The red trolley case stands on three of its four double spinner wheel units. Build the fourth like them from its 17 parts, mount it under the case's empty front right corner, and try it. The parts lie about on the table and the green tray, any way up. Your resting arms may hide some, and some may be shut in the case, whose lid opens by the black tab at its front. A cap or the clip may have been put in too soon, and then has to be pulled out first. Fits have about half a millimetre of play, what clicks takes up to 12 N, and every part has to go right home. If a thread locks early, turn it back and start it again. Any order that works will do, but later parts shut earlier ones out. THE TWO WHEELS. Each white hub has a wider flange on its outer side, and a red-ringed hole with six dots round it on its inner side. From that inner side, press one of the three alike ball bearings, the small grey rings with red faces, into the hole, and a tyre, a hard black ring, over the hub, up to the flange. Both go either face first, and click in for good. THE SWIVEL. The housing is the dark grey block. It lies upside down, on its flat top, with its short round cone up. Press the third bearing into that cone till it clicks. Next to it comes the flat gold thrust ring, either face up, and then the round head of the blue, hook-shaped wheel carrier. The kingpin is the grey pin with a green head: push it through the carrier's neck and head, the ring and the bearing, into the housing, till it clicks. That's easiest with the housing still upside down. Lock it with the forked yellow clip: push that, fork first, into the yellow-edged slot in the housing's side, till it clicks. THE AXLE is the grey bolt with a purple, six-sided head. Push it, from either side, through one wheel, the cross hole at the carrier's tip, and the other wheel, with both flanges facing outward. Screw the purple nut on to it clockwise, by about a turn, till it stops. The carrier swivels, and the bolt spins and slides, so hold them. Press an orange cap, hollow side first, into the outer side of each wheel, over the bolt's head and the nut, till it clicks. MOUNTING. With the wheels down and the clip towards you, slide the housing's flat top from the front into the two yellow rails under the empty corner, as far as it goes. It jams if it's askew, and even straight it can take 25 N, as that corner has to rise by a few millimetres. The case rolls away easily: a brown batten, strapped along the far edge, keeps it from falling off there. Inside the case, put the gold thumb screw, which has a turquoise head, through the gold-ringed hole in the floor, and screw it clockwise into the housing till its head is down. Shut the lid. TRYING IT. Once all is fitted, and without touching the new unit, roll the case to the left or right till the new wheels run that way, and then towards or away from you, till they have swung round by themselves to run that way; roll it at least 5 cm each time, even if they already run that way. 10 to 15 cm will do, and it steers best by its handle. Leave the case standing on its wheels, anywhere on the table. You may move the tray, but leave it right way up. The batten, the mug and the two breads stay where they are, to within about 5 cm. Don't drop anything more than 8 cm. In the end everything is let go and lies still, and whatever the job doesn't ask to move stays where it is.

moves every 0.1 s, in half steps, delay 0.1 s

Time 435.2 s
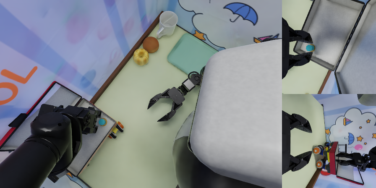C577 R510694268423517438437500578069e631641293 L452677261500600500520500598031e455544209

L501488502500416500500e508486501
L502498496497404500500
L501498502500404500500
L505500504500446500500
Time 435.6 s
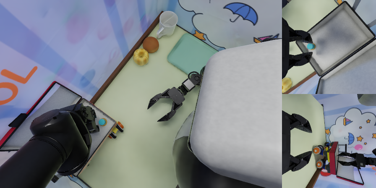C577 R510694268423517438437500578069e631641293 L451674261500600500454500589031e456542208

L505498504500488500500
hold
hold
hold
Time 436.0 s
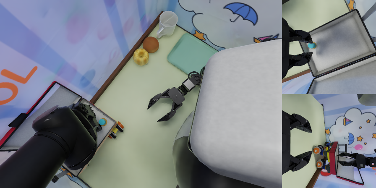C577 R510694268423517438437500578069e631641293 L452674262500600500449500586031e455543209

hold
hold
hold
hold
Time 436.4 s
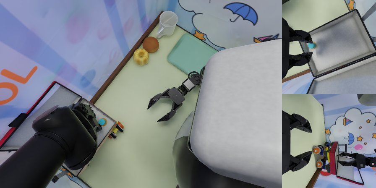C577 R510694268423517438437500578069e631641293 L452674262500600500449500586031e455543209

hold
hold
hold
hold
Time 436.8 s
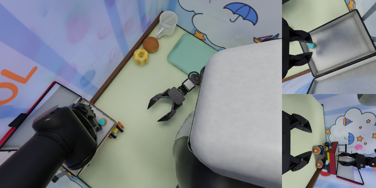C577 R510694268423517438437500578069e631641293 L452674262500600500449500586031e455543209

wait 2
L517502499
L533502497
L529502498
L510500500502462499500
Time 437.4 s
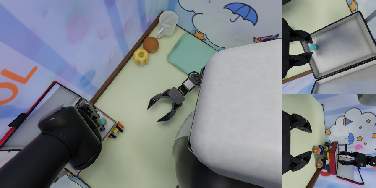C577 R510694268423517438437500578069e631641293 L456674261500600500449500586031e456543209

L500500500503420500500
L498500504501408502500
L499500508500408500500
L496512508502448499500
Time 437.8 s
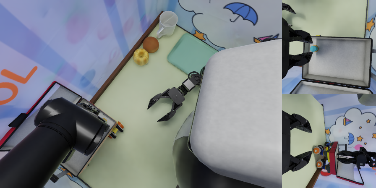C577 R510694268423517438437500578069e631641293 L457674260500600500408500538031e454546210

L494522505501486502500
L500520500e499508511
L502518499
L497518500
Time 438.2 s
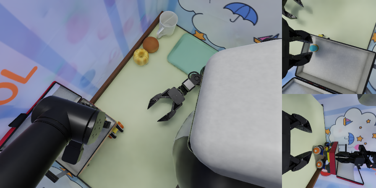C577 R510694268423517438437500578069e631641293 L457678261500600501406499533031e453549212

L497518500
L497516500
L497516500
L497518500
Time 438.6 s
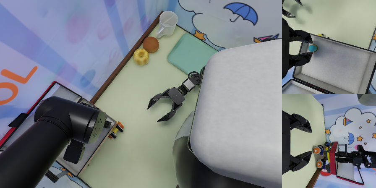C577 R510694268423517438437500578069e631641293 L457680261500600500405500533031e452550213

L497512500500498500489
L499506498500498500489
L500502500500500500491
L500502500500500500495
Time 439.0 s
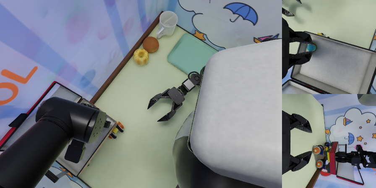C577 R510694268423517438437500578069e631641293 L456682261499600500405499532026e452551213

L500502500500500500495
L500502500500500500495
L500504500500532500505
L500504500500564500500
L502504496500576500500
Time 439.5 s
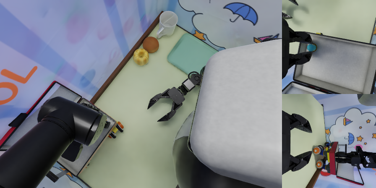C577 R510694268423517438437500578069e631641293 L456682261500600501415499552027e452550213

L503502498500576500500
L504502499500544500514
L503500500500512500505
hold
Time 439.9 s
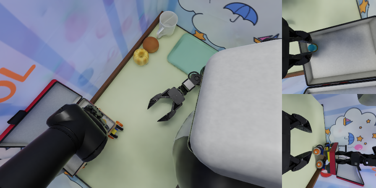C577 R510694268423517438437500578069e631641293 L456683261500600501437500577032e453549213

hold
hold
hold
hold
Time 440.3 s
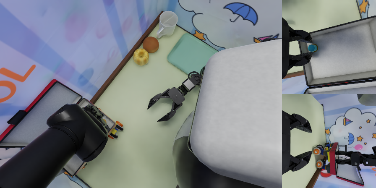C577 R510694268423517438437500578069e631641293 L457683261500600500437500577033e453549213

hold
hold
hold
L500484500
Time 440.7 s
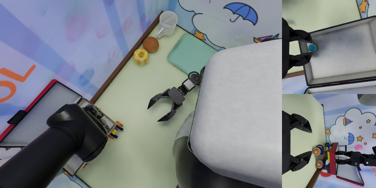C577 R510694268423517438437500578069e631641293 L456682261500600501437500577033e453548213

L500468500
L500460500
L500458500
L500474500
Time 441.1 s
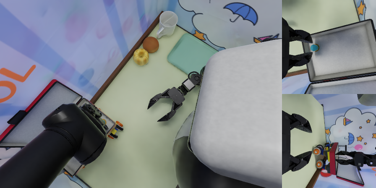C577 R510694268423517438437500578069e631641293 L456676261500600500437500578033e455545211

L498492501
L502500499
hold
L496456498502492499500
L489412499503486500500
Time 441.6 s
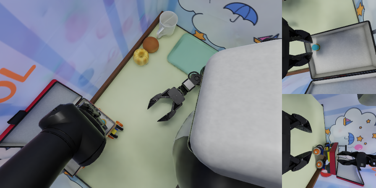C577 R510694268423517438437500578069e631641293 L456673261500600500436500577033e456542208

L468414507507474502540
L459440506511464501540
L454456502510460500533
L454458502510460500515
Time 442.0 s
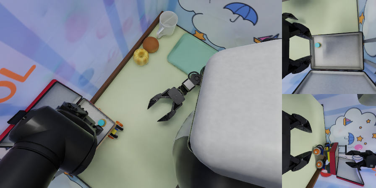C577 R510694268423517438437500578069e631641293 L451659261500600505422497563064e459536200

L454460502510460503505
L454460502510460503500
L454460502510460500500
L454460502510460500500
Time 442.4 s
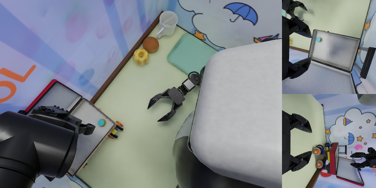C577 R510694268423517438437500578069e631641293 L442651261497599510408494538074e460535194

L453460501508460501500
L454460502510460503500
L453460501511460501500
L454460500510460500500
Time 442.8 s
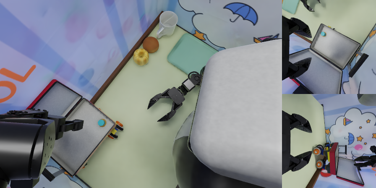C577 R510694268423517438437500578069e631641293 L433643262493598517401492506074e462533191

L452460499508460501500e513484497
L453460501508460501500e516484501
L453460498508460501500
L453460498508460501500
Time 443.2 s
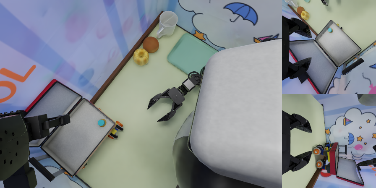C577 R510694268423517438437500578069e631641293 L424635262488597520403493477074e464531190

L453460498508460501500
L452460496508460501500
L452460496508462501500
L452462496507462502500
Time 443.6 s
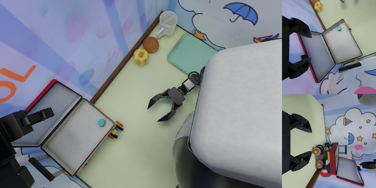C577 R510694268423517438437500578069e631641293 L416627262482596522413495450074e466529190

L453462498507460502500
L453460498508460501500
L452460496508460501500
L451460495508460501500
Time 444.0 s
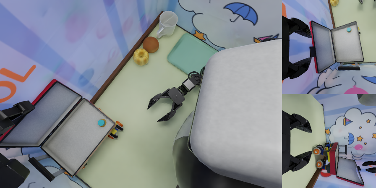C577 R510694268423517438437500578069e631641293 L407619262476595522431499428074e467527192

L469476496504476502500e496504495
L486492495500492503500e491508489
L504502502
L504502502
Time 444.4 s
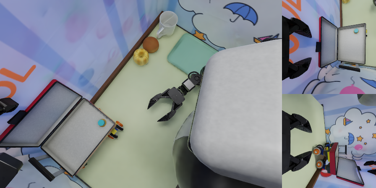C577 R510694268423517438437500578069e631641293 L403616262472594521439499421074e467527192

hold
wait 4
L498520501
L498536501
L500536500
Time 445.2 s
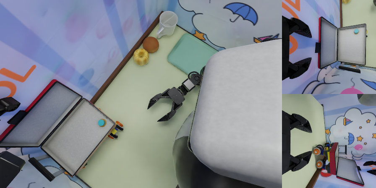C577 R510694268423517438437500578069e631641293 L403619262473594521439500421074e466529192

L497530500e480522487
L494526502e479524489
L496522505
L496516505
